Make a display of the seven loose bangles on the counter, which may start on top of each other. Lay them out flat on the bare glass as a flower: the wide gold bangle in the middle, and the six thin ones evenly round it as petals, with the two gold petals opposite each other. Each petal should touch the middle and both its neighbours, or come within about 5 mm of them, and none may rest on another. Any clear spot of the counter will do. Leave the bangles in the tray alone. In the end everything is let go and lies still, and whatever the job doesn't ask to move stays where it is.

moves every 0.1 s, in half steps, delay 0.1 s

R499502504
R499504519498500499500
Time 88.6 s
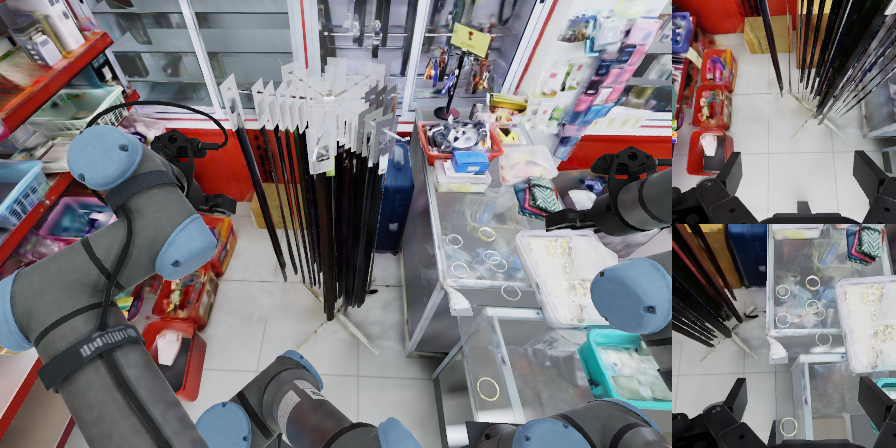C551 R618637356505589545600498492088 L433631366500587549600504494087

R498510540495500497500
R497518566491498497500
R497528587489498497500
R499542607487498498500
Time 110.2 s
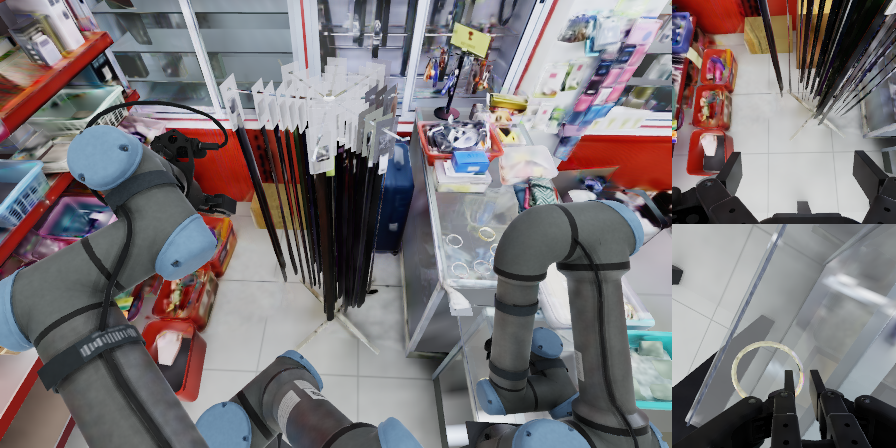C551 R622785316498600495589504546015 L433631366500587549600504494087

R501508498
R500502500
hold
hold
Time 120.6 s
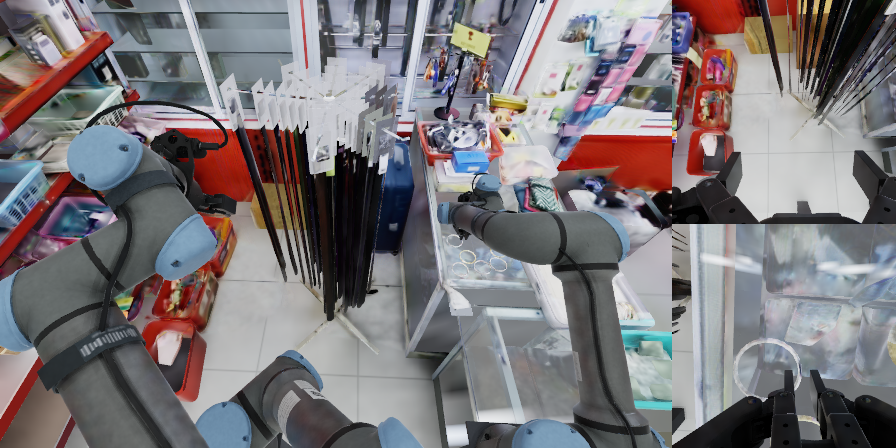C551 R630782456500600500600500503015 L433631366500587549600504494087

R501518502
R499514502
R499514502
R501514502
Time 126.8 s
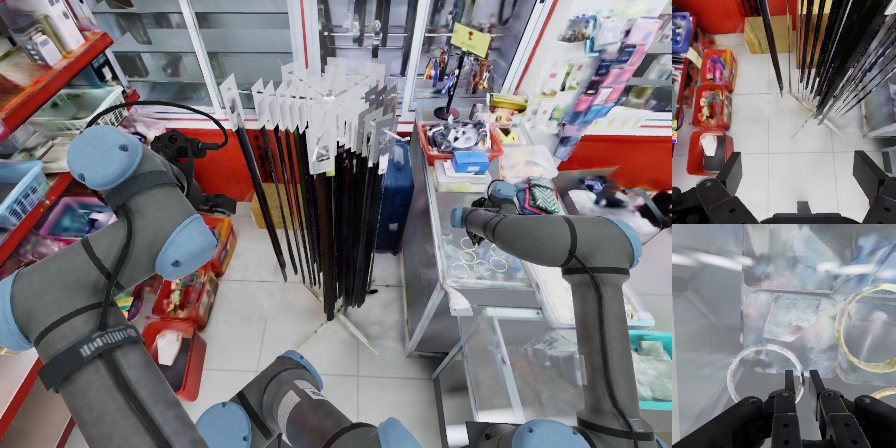C551 R644786452500600500600500503016 L433631366500587549600504494087

R505462509
R512446519
R512458519
R507478508
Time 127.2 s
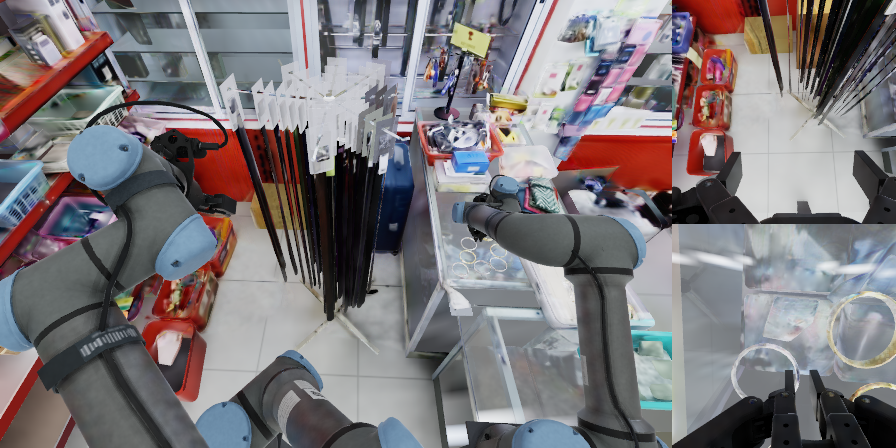C551 R645779455500600500600500503015 L433631366500587549600504494087

hold
hold
hold
hold
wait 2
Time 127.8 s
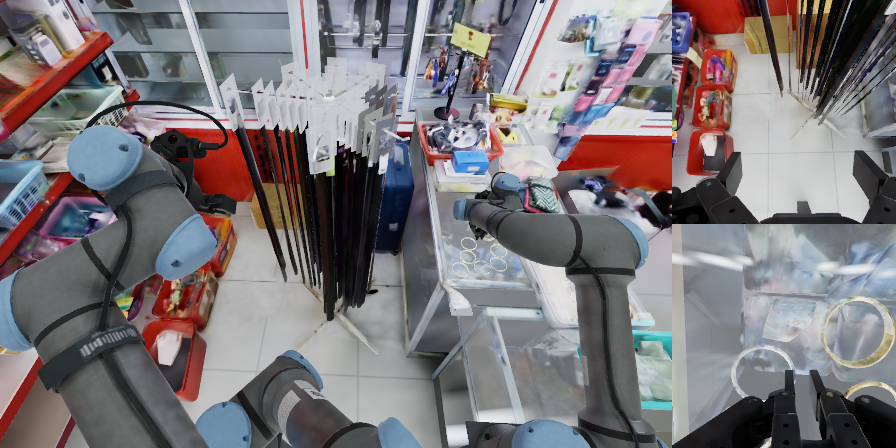C551 R645779455500600500600500503015 L433631366500587549600504494087

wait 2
R510504520
R531508555
R541510567
R529510539
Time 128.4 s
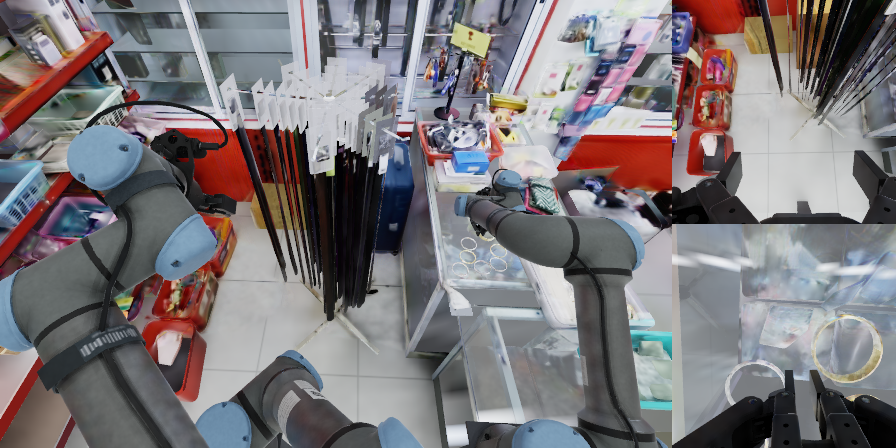C551 R650779463500600501600500503015 L433631366500587549600504494087

R509508508
R499506496
R499504498
R499504498
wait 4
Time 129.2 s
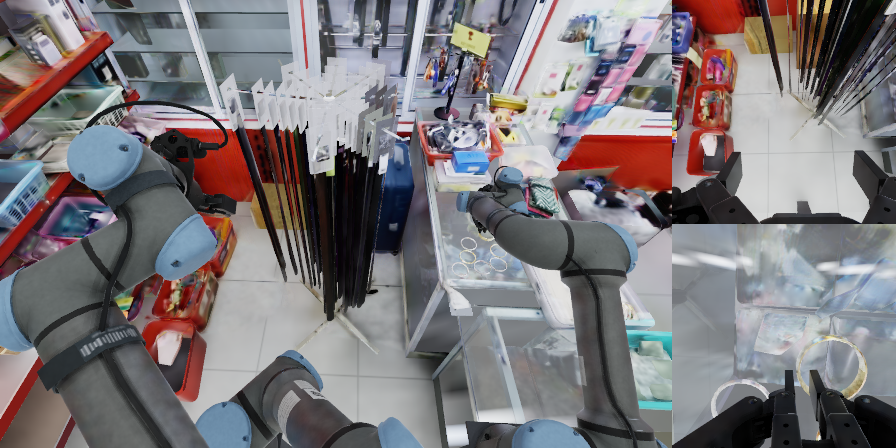C551 R651779463500600500600500503015 L433631366500587549600504494087

hold
R500510500
R499520502
R499518502
R501516502
R500516500
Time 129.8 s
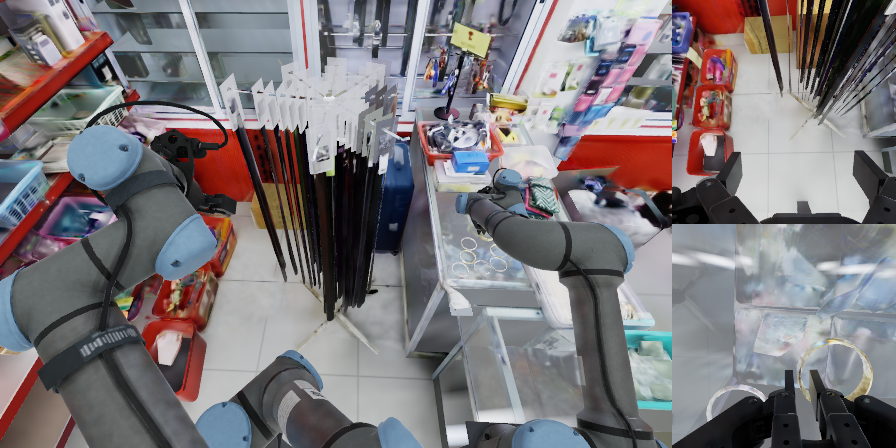C551 R651782464500600500600500503015 L433631366500587549600504494087

R500516500
R500508500
R500502500
R500502500
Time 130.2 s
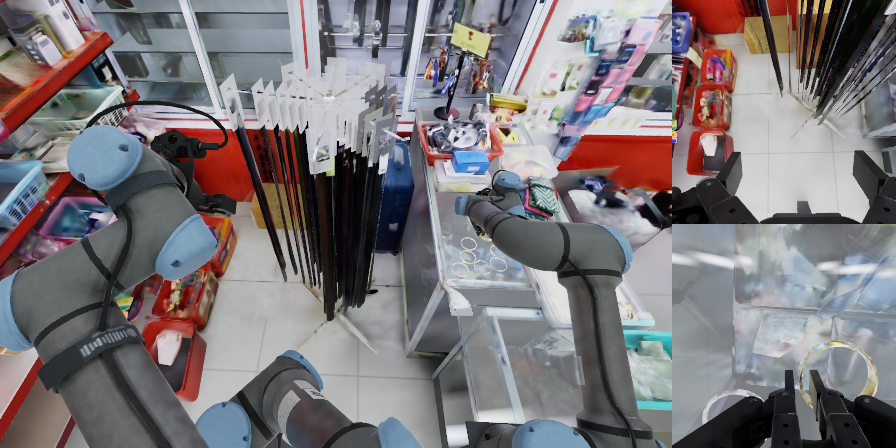C551 R651784464500600500600500503015 L433631366500587549600504494087

hold
R500502500500500500485
R500500500500500500485
R500492500500500500486
R500482500500500500495
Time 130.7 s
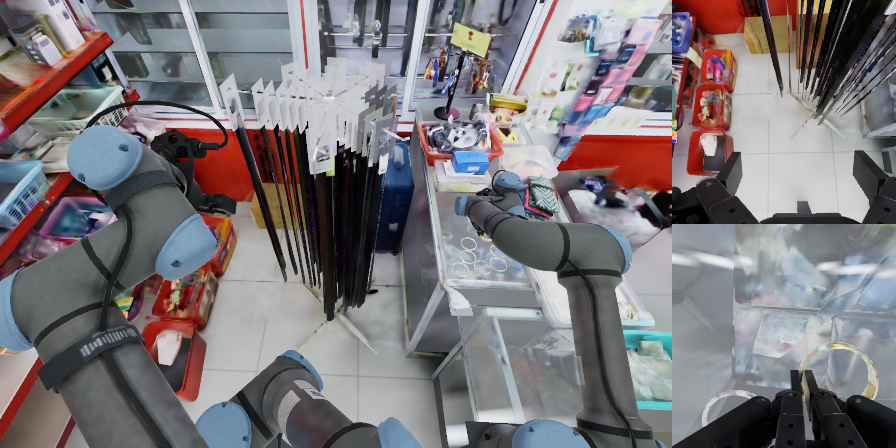C551 R651785464500600500600500503005 L433631366500587549600504494087

R495464491500500500495
R491448484500500500495
R492460486
R494480495
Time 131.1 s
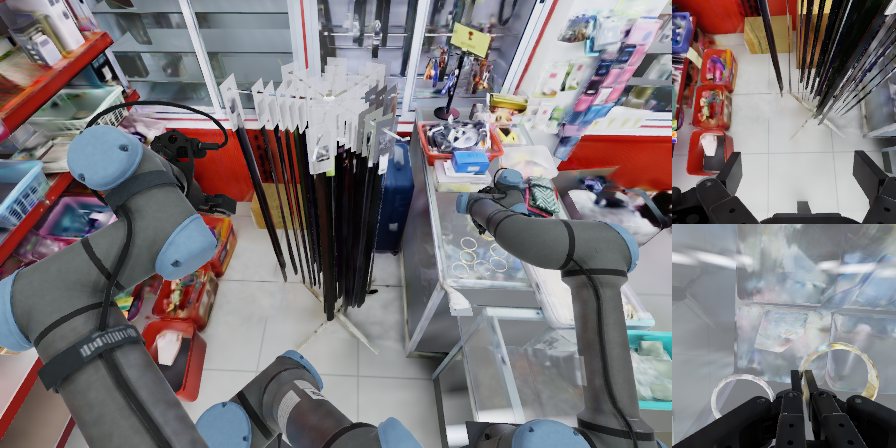C551 R650778461500600500600500503005 L433631366500587549600504494087

R498496501
hold
R499494502
R499494502
R501496502
hold
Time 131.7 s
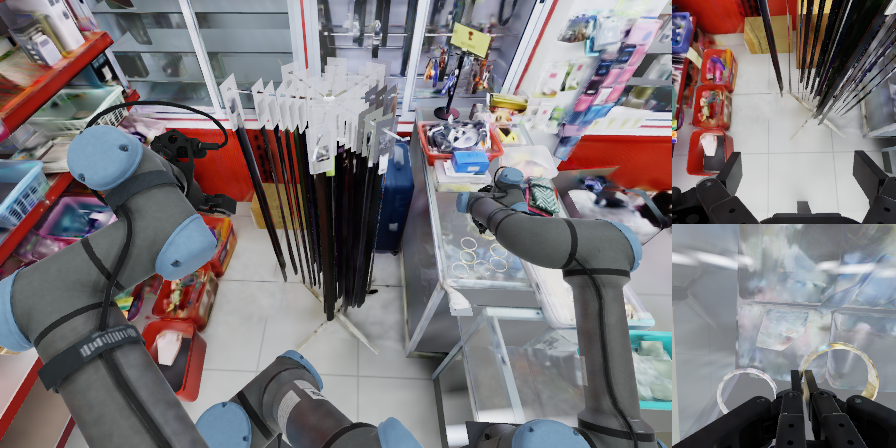C551 R650778461500600500600500503005 L433631366500587549600504494087

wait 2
R496500493
R485504471
R469510440
R459514412
